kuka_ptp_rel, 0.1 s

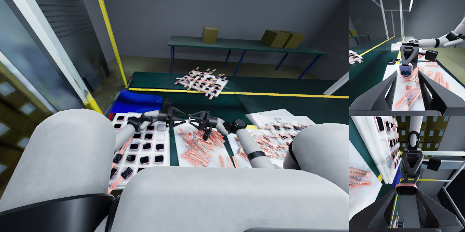R joints 1 25 -2 -99 -71 -73 1, 472 -43 132, 22 97 -5, 1 5 100, 43. L joints -5 38 -24 -105 30 -6 -66, 468 -4 143, -2 -100 -5, -100 2 0, 49. Torso joints 526. Base. Camera 60 56 567, 70 -2 -71, 1 -100 4

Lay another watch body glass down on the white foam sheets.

R: PTP_REL {A1 -0.71, A2 0.76, A3 0.00, A4 0.00, A5 0.80, A6 0.00, A7 -1.68}
R: GRIP(32.4)
L: PTP_REL {A1 -0.03, A2 1.46, A3 0.00, A4 -1.54, A5 0.00, A6 1.67, A7 1.02}
L: GRIP(50.0)
